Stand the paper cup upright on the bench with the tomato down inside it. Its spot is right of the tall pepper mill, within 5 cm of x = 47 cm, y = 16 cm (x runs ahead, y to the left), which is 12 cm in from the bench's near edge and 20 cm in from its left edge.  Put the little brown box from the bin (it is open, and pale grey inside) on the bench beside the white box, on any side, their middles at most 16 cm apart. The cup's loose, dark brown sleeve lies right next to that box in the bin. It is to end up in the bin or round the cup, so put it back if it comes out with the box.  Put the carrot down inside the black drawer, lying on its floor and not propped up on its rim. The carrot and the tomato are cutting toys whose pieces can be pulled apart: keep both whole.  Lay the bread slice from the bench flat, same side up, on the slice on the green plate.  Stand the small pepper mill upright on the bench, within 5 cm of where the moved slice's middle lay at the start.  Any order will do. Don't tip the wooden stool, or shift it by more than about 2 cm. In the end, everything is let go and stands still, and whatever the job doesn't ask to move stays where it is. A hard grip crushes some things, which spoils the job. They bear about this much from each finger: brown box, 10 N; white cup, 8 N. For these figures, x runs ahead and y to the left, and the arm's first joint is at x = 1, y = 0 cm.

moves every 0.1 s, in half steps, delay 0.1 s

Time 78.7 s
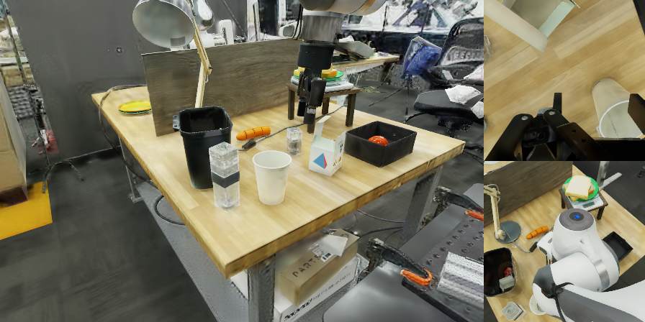C527 R537563421489599491503491400069e598427351

R649484560493512489500
R645486561493512489500
R642486566494510491500
R639486569494510491500
R637490571494510491500
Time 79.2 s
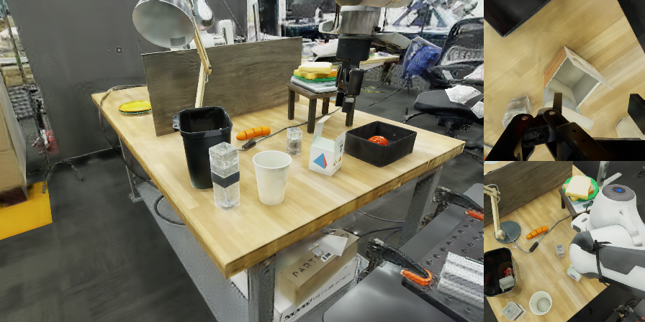C527 R564562435493599491494490401069e603427353

R636500574493512489500
R634510574491512490500
R615538564492508492500
R597564556490506494500
R573592543491502496500
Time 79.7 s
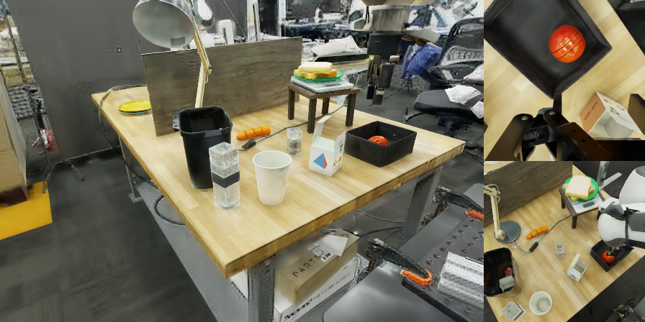C527 R588564449496600491485490402069e606429360

R558610538493500495500
R537586528
R521554518
R509520512
R504498509
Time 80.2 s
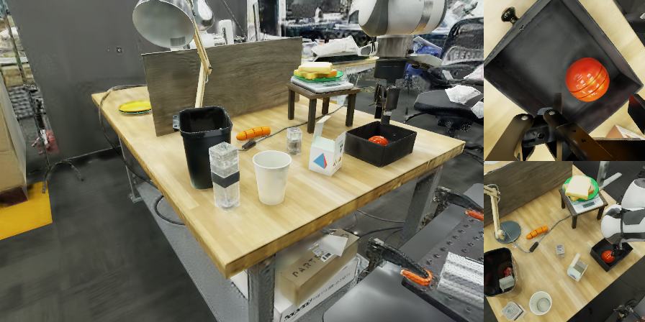C527 R597579453498599487484487402069e606435374

R504490507
R505490503
R506492499
R505494497
R503494495
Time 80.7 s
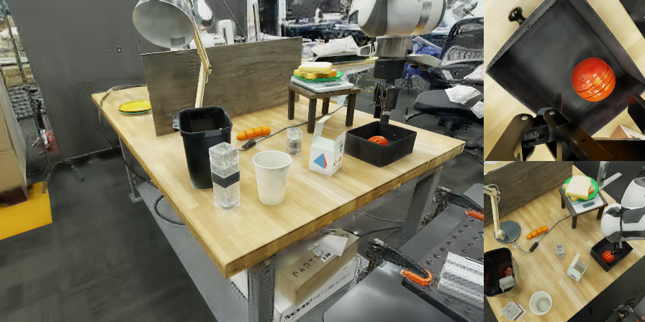C527 R597579455498599488484488402069e606436375

R501494494
R499494494
R499496494
R499496494
R501498494
